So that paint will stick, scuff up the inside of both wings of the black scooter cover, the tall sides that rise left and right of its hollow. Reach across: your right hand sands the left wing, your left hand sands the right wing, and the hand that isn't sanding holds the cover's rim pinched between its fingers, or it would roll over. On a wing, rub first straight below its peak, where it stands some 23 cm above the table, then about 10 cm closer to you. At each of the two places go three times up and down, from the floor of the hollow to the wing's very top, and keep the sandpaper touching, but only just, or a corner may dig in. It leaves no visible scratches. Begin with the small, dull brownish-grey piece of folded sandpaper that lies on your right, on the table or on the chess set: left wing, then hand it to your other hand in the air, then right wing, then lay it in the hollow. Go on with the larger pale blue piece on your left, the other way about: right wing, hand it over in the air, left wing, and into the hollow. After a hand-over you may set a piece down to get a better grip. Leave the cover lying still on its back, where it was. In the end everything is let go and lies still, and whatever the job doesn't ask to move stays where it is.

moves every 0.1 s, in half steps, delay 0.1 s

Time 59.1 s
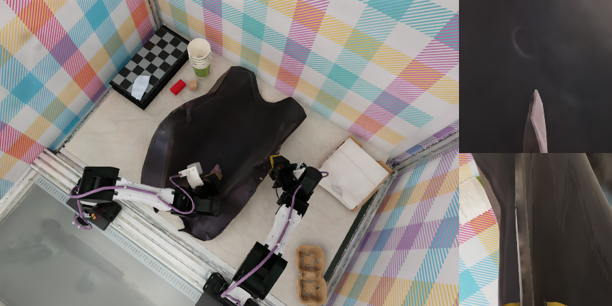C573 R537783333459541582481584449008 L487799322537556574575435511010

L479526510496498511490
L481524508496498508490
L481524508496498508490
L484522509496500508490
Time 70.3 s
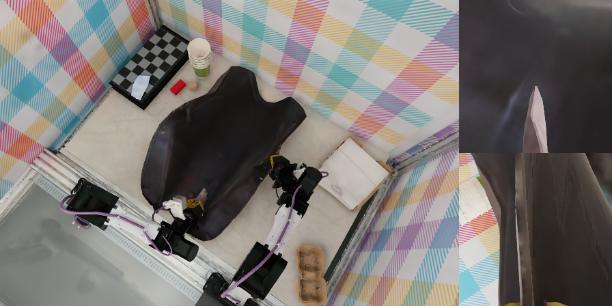C573 R537783333459541582481584449008 L475800298551532580579445472010

L552376453475508455490
L541380455474508454490
L538386452473508452490
L536402453473506450490
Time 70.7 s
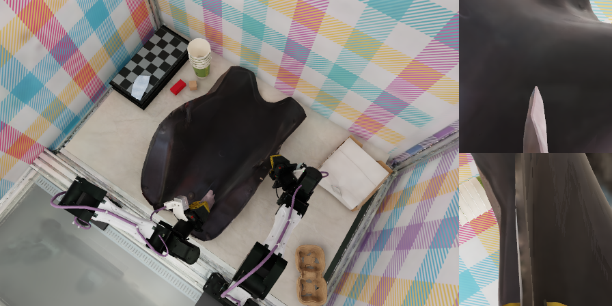C573 R537783333459541582481584449008 L481785294557529577567429477010

L533412456474502448490
L542442459481502459490
L551466462487502469490
L530506480496504493490
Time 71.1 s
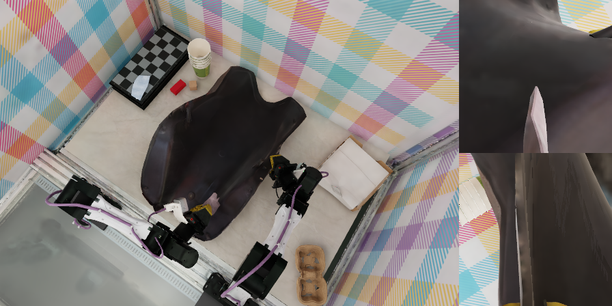C573 R537783333459541582481584449008 L485778290562526574556419482010

L505548496506504516490
L485546507512502529490
L475538511514500538490
L467562517513500534490
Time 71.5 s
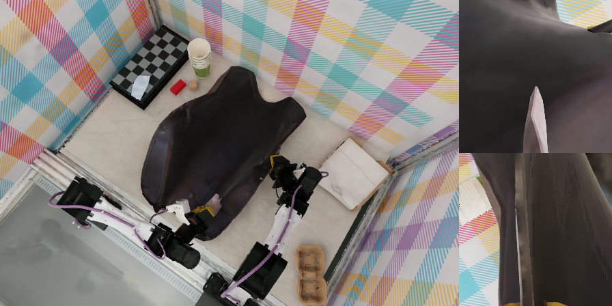C573 R537783333459541582481584449008 L485780290561526575559422479010

L461588525509500526490
L468612522508500525490
L479620518509498526490
L486598512505498522490
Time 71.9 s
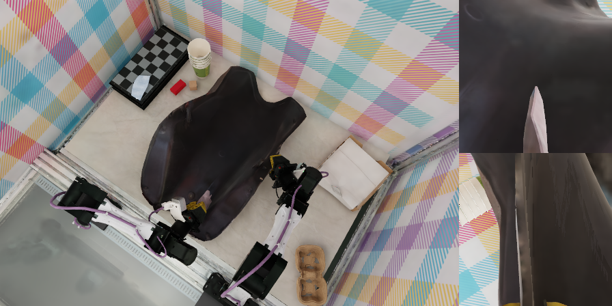C573 R537783333459541582481584449008 L477794295554530579574439472010

L477578517503498516490
L468554524503498519490
L467542526505496522490
L502478524482494494490
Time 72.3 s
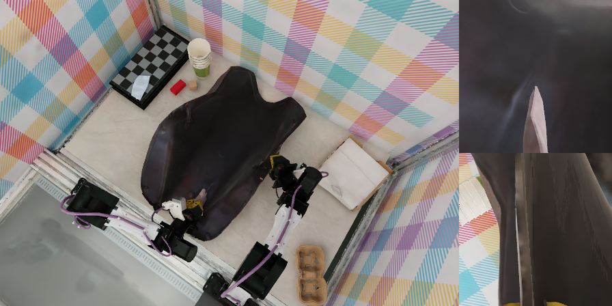C573 R537783333459541582481584449008 L473802299550531581580448471010

L533424527461490470490
L556414557448482457490
L573416580444476453490
L586464598446474462490
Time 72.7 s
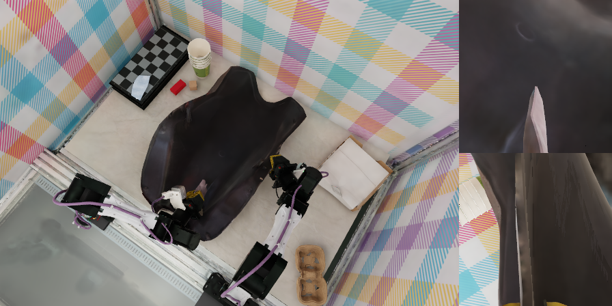C573 R537783333459541582481584449008 L475794308545537581578439485010

L591508604449476470490
L598518603450482466490
L605520602452486465490
L607518598454492461490
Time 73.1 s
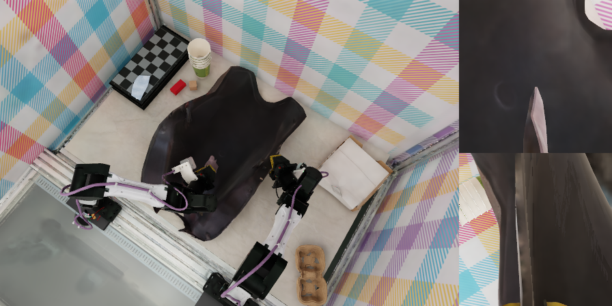C573 R537783333459541582481584449008 L486793332534550580569429515010

L614512597457494458490
L595542574466500469490
L574576553472504482490
L552568518480508488490
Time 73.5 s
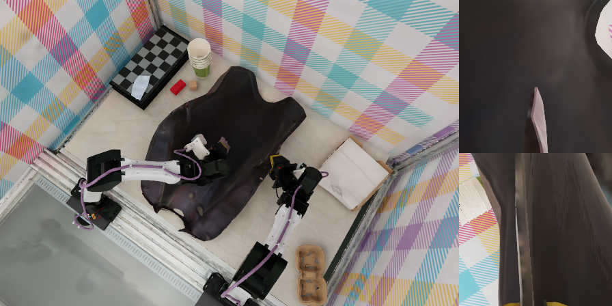C573 R537783333459541582481584449008 L494797349533558575560426531010

L547538497485510489490
L549500487490510482490
L549484487493508480490
L548484488496508480490
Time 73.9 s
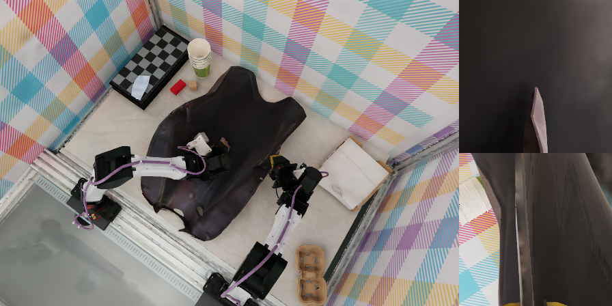C573 R537783333459541582481584449008 L494806351531563571562430535010

L546484490497506481490
L540486492497506484490
L528496492497504490490
L513504491
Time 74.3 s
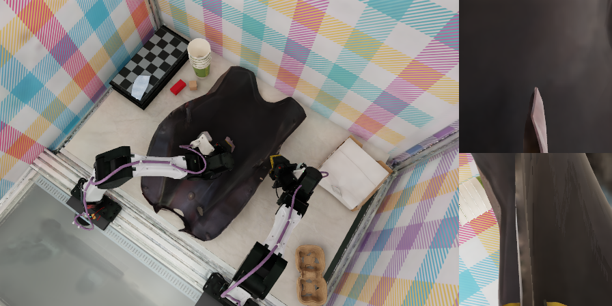C573 R537783333459541582481584449008 L499803351538561569557426535010

L505508493
L500504494
L499500498
hold
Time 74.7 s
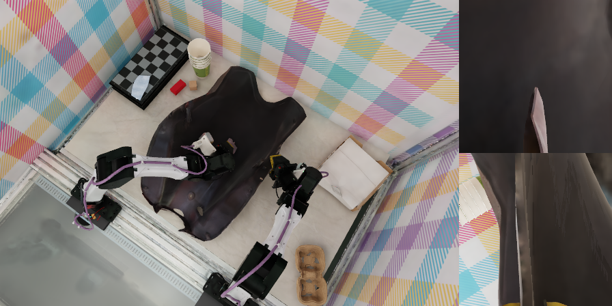C573 R537783333459541582481584449008 L500804350538562568557426535010

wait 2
L498500501501498502517
L497500503501498502517
L498500501501500502514
hold
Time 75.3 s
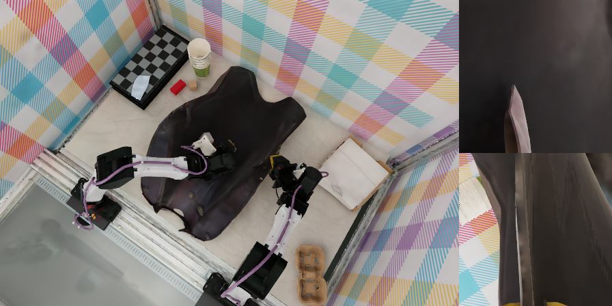C573 R537783333459541582481584449008 L500804350539562568557426535026

L477494483503496500500
L457488465503494500500
L441484440503498503500
L432472426504500505500
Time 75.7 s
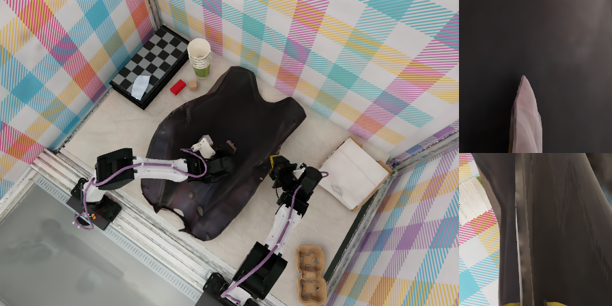C573 R537783333459541582481584449008 L498806346538563568558427535026

L433420439506516508500
L433384455508532512500
L441344498513536510500
L455324525515536508500
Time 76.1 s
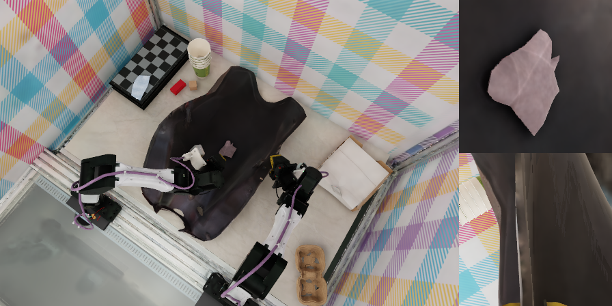C573 R537783333459541582481584449008 L491792335545561565562426526026

L461332544519536510500
L463346552523534515500
L462348548526536515500
L461344544529538515500
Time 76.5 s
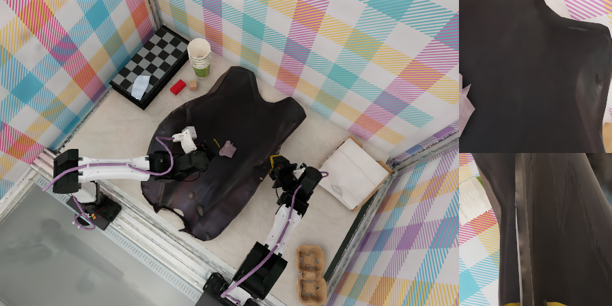C573 R537783333459541582481584449008 L488770342553556564564425513026

L443352551530534517500
L426362561531530518500
L396412572529524531500
L379452577525520542500
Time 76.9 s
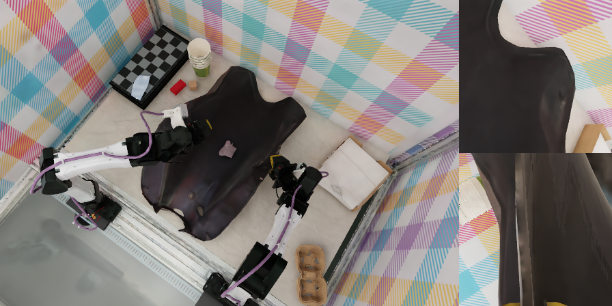C573 R537783333459541582481584449008 L479747354557550565569428494026

L366482577520516548500
L366494574517516548500
L366506571513516549500
L368516567510516552500
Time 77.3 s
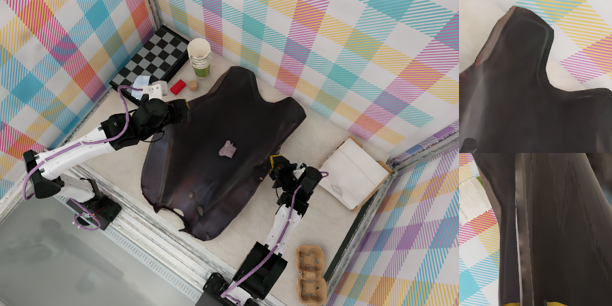C573 R537783333459541582481584449008 L462745369547555569582443490026

L378538569501518554500
L389556570494520558500
L395570568487522556500
L404584566481524555500
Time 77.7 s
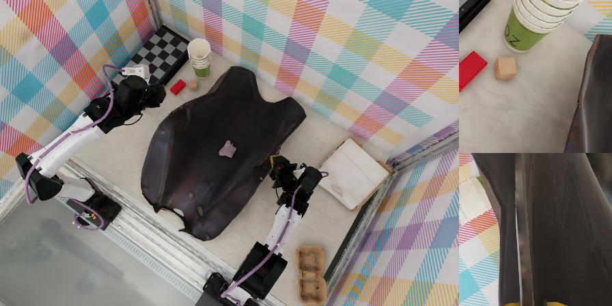C573 R537783333459541582481584449008 L441750384531565569593466490026

L407590563475528550500
L406588562471530546500
L406582562469532537500
L406580559468532533500
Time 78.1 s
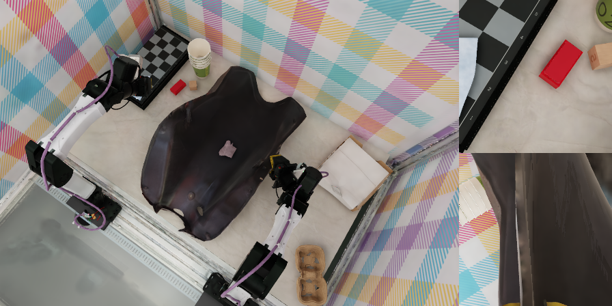C573 R537783333459541582481584449008 L424765397516580558599489488026

L413576558468534524500
L421570559471534519500
L453544532481530508500
L481520506488524502500
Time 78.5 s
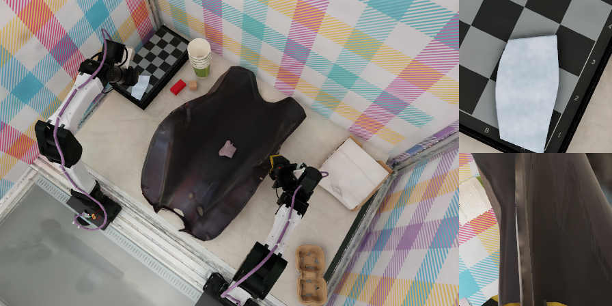C573 R537783333459541582481584449008 L408778410508589544598501481026

L501500486493518498500
L510492487497514497500
L508492488497512497500
L507492489497510497500
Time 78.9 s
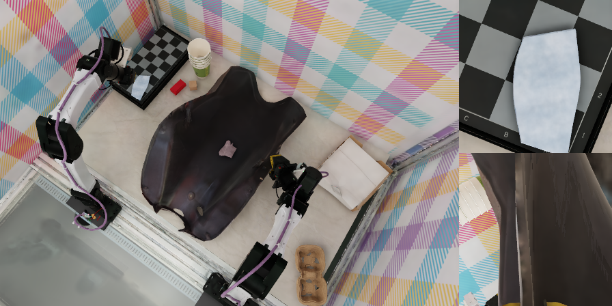C573 R537783333459541582481584449008 L406780411508591541597502476026

L505492490497508497500
L503492495
L500492497
L499494498
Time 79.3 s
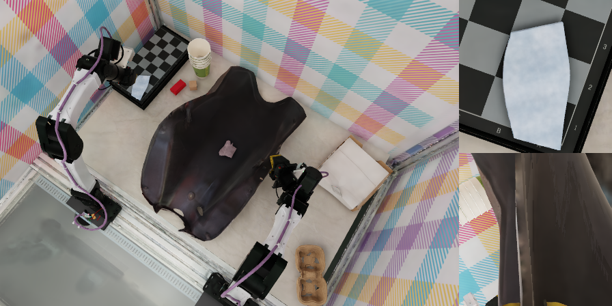C573 R537783333459541582481584449008 L407780410511591539596500472026

L499494498
L498494501
L498494501
L498494501
L500496500
L500496500
L500496500
L498496501
L498496501
L498496501
L503532510485498504540
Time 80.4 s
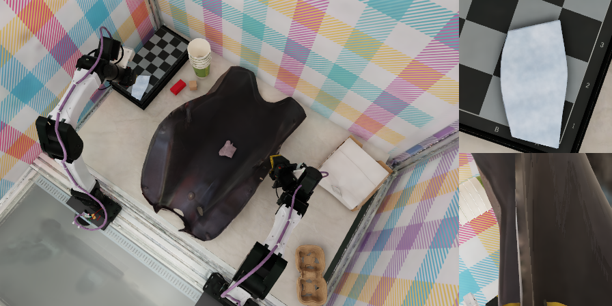C573 R537783333459541582481584449008 L407780410512592539596500471026

L508568519467498510540
L515610530449496514530
L515662521433494520510
L508672494433494520505
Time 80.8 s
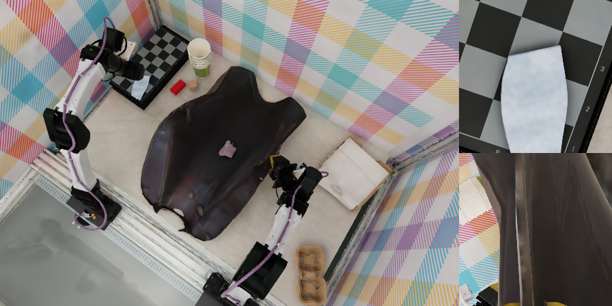C573 R537783333459541582481584449008 L409783418510594532596500471071

L502650477442496518500
L500620469458498512500
L499604474472498508500
L499590474480498507500
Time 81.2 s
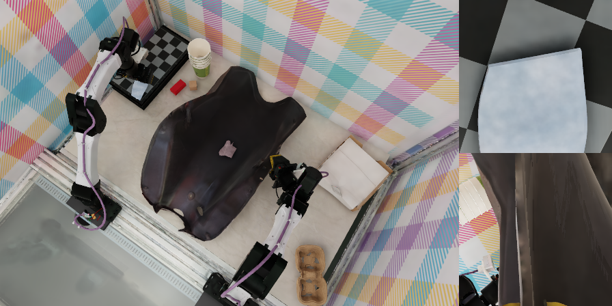C573 R537783333459541582481584449008 L411801420504599512596500472074

L499586477481498506500
L498568486487500506500
L499556490488502505500
L498556486488502505500
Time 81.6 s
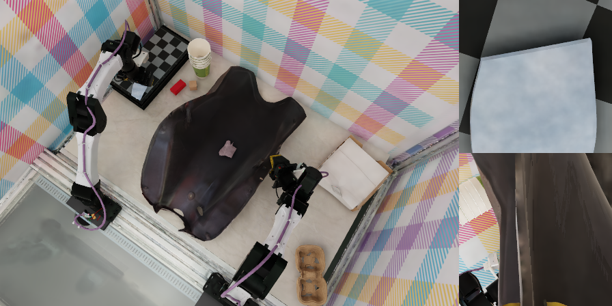C573 R537783333459541582481584449008 L410804419503599510596500472074

L498556486485500504500
L497558484485500504500
L497556484485500504500
L497556484487500506500
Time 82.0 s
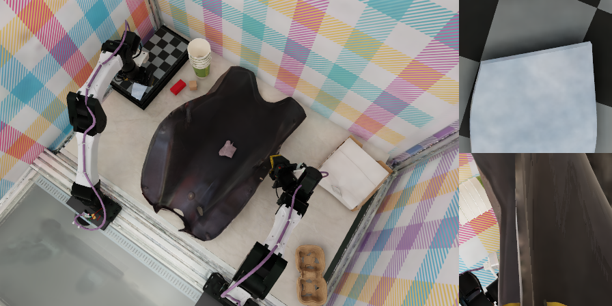C573 R537783333459541582481584449008 L410804419503599510596500472074

L497556484487500506500
L497552484487500506500
L500540487490500503500
L502518493
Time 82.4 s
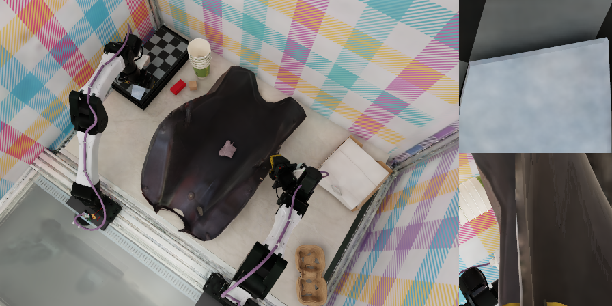C573 R537783333459541582481584449008 L410810417502600505596500472074

hold
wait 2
L502504499
L502508499
L502508499
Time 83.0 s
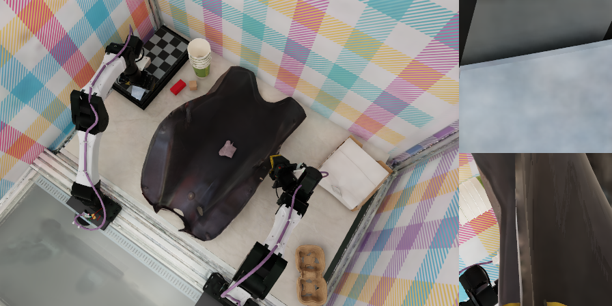C573 R537783333459541582481584449008 L410811417501600505596500472074

L500508497
L500506497
L500506497
L500508497
L500508497
L500506497
L500506497
L500506497
L500506497
L500508497
L500508497
L500506497
L500504497498500501460
L500502497498500501460
L499502498497500500460
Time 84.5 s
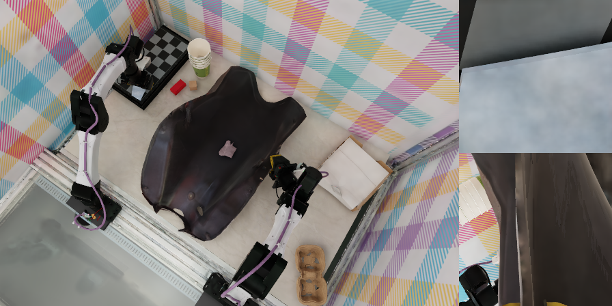C573 R537783333459541582481584449008 L410811417501600505596500472057

L499502498499500498460
L499502498499500498460
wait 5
L498466501503498500490
L498430501507498499490
L495402497518490503490
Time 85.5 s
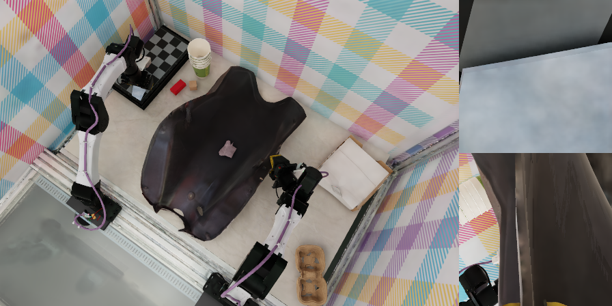C573 R537783333459541582481584449008 L410811417501600505596500472056

L490376495529484507490
L501342470541476508490
L512310458553472507490
L524302445561472504490
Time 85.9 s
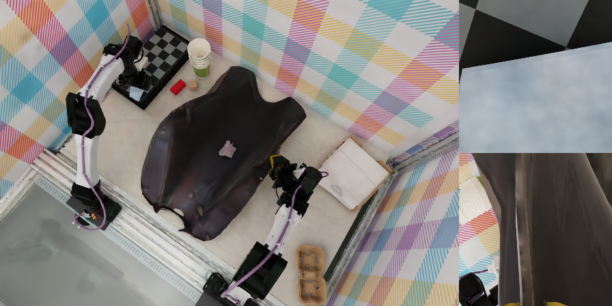C573 R537783333459541582481584449008 L410802412497600509597505477056

L529310439564472498490
L525328434564470492490
L523338431565470487490
L522340434567470480490
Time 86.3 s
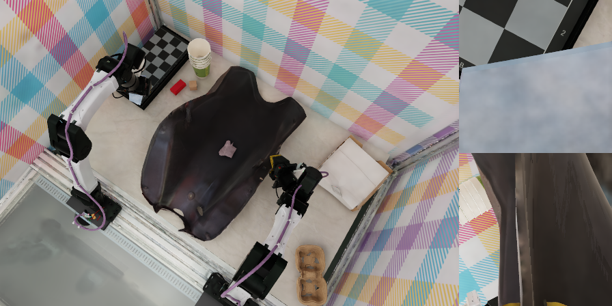C573 R537783333459541582481584449008 L416780397495595531599509486056

L522334434570470472490
L527334433570472462490
L531336429569474455490
L547352426562482450490
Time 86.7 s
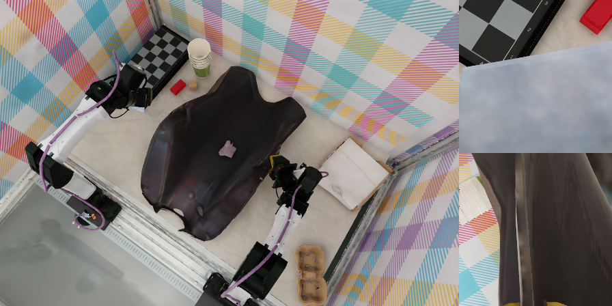C573 R537783333459541582481584449008 L424760380504583556600499495056

L560366423557486446490
L576394425544490447490
L587412429537492448490
L600440436528492453490
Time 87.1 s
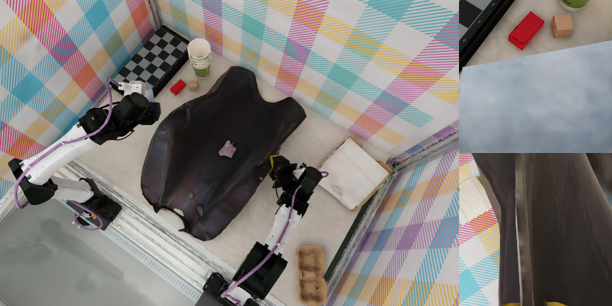C573 R537783333459541582481584449008 L436751366519571568598484489056

L609460437522492455490
L609478439519488458490
L608498442516484463490
L598520448514480467490
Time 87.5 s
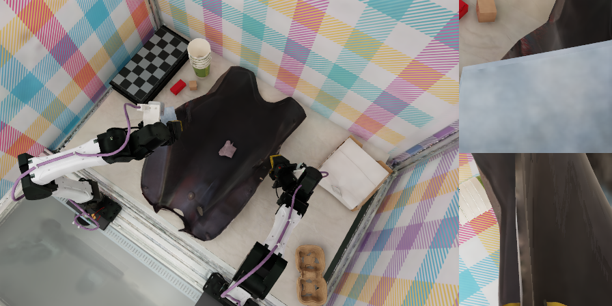C573 R537783333459541582481584449008 L458754350532564570594472482056

L587532455514476470490
L575546462515474471490
L571554466516472473490
L566564470519472473490
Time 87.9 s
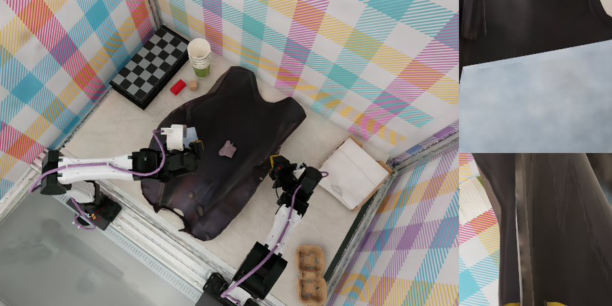C573 R537783333459541582481584449008 L470767340531562572594470485056

L563568473521470475490
L550574484523470475490
L539574493523472475490
L522558505521478475490
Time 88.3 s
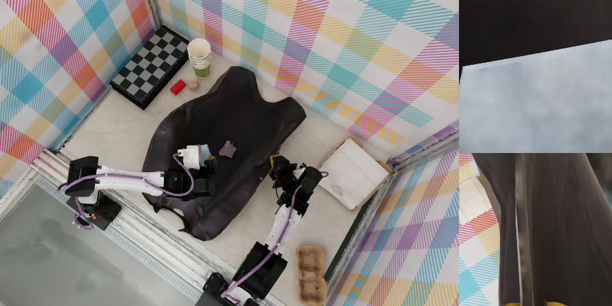C573 R537783333459541582481584449008 L479788333525559577595471492056

L515542511516484476490
L519520510511488475490
L526508506508492475490
L526490506507494478490
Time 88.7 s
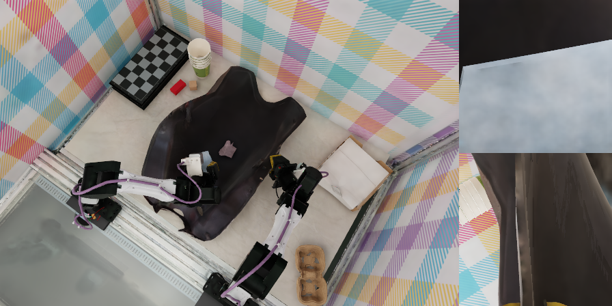C573 R537783333459541582481584449008 L480802333522556580595468496056

L519478507509494482490
L516472507508496485490
L515474505507496486490
L511474507508496488490
